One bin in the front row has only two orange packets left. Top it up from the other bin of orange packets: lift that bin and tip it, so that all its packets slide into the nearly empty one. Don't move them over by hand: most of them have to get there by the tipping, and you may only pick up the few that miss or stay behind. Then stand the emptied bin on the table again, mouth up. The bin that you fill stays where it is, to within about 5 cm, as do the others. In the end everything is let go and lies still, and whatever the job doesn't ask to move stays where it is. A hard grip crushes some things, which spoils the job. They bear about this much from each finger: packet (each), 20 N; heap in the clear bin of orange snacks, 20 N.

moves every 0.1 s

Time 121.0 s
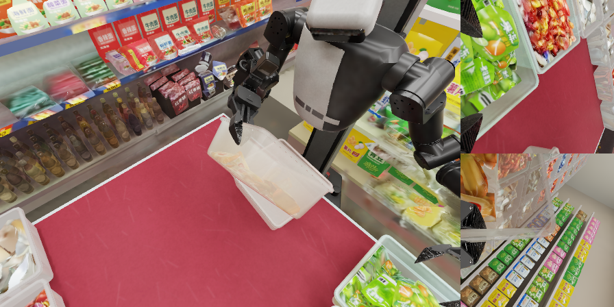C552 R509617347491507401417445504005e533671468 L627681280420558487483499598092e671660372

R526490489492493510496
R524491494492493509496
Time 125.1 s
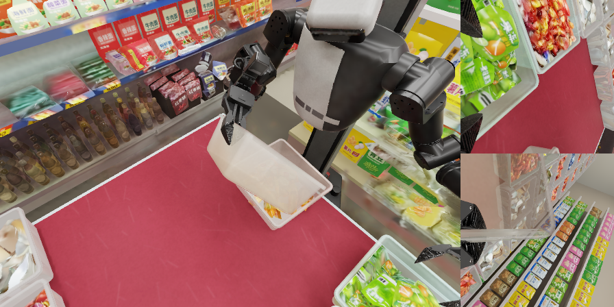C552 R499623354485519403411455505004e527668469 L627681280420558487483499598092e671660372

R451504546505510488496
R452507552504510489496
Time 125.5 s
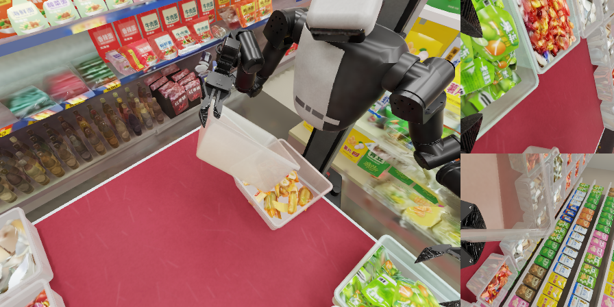C552 R482627374477529407406470514004e524667475 L627681280420558487483499598092e671660372

R458514556504510491496
R460520557505511491496
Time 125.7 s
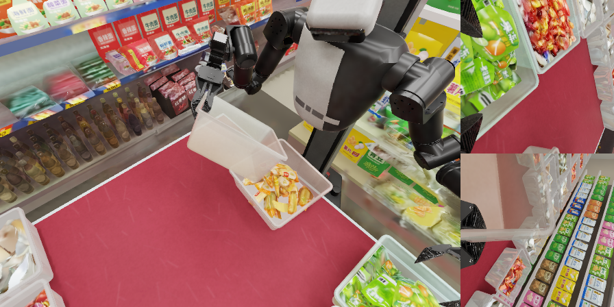C552 R474630385473533409405475519004e524667480 L627681280420558487483499598092e671660372

R461523557505512491496
R465529556506512491496e512501521
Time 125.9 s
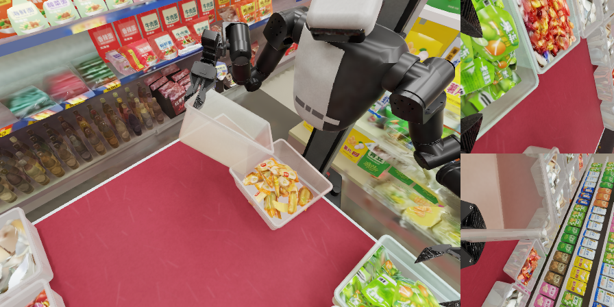C552 R467635396469538413405480525004e525666484 L627681280420558487483499598092e671660372

R467533555506512491496e514501519
R471539552506513490496
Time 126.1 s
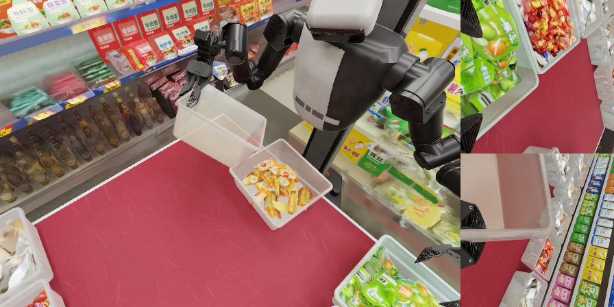C552 R461642406464543417407485532004e528667488 L627681280420558487483499598092e671660372

R474543552506513489496
R478547550507513488496
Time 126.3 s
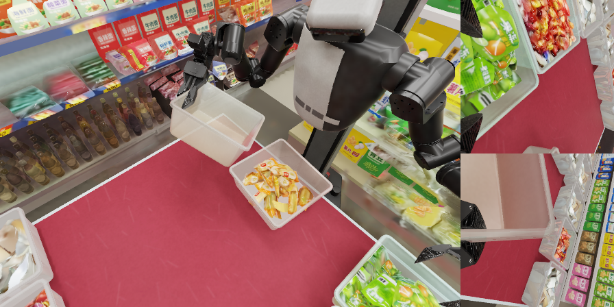C552 R456650416461550422409491540004e532667492 L627681280420558487483499598092e671660372

R479550548506513487496
R484554543506512487496e517503506
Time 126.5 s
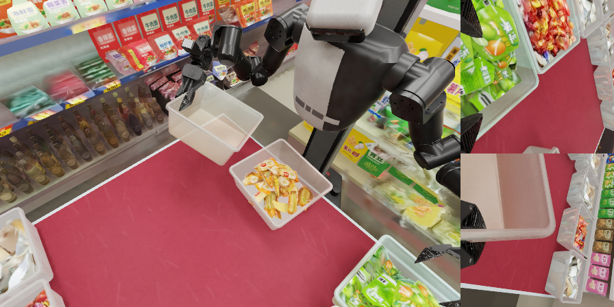C552 R452660425459556428412497548004e535667494 L627681280420558487483499598092e671660372

R486557541505511486496
R491561533504509485496
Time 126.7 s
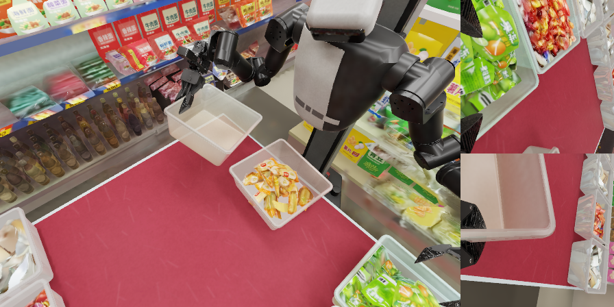C552 R449672432460562433416503554004e538668495 L627681280420558487483499598092e671660372

R493563530503509484496
R498564522502508485496
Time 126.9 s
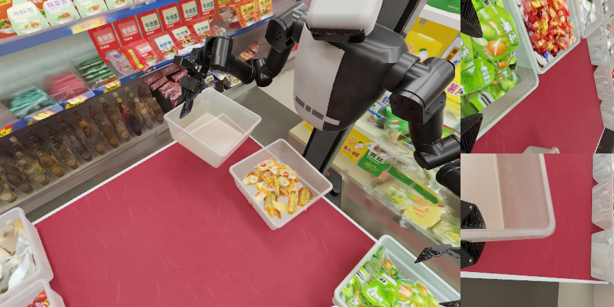C552 R448684438463568437420511559004e540668494 L627681280420558487483499598092e671660372

R499562518502507486496
R502556512501504489496
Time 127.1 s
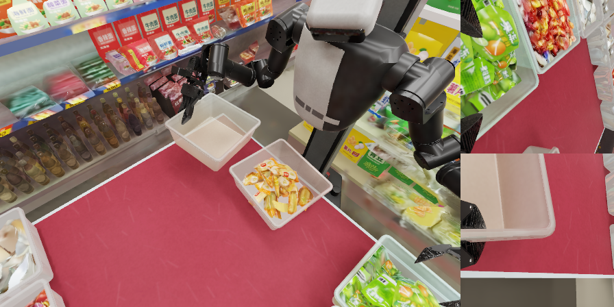C552 R448694440466571439423516562004e542669493 L627681280420558487483499598092e671660372

R502549508501503491496
R503540505502502495496
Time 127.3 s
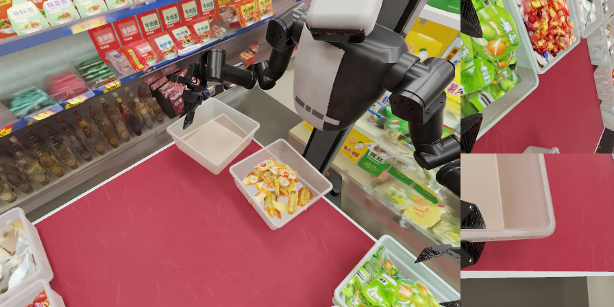C552 R448705442469574440426520564004e544670491 L627681280420558487483499598092e671660372

R501533502503500499496
R502524500502498500496
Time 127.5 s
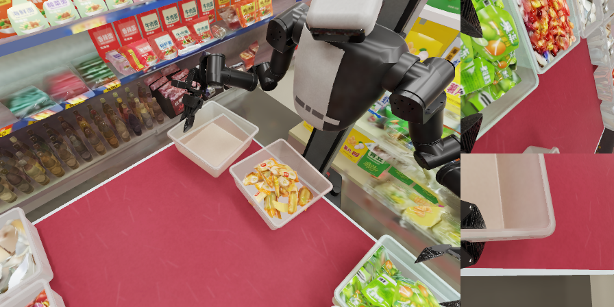C552 R447711442469575441425518564005e545671490 L627681280420558487483499598092e671660372

R503519501502498500496
R502510501
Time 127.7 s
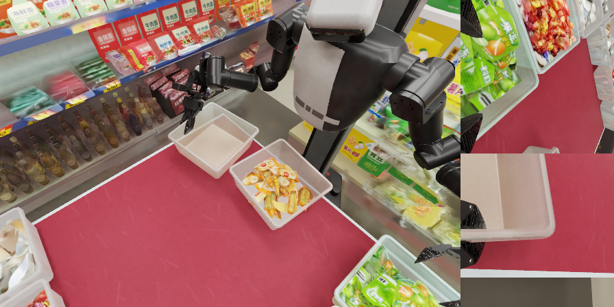C552 R447713442469575441424518563005e546671490 L627681280420558487483499598092e671660372

R502506502e502498507
R502504502e501498507
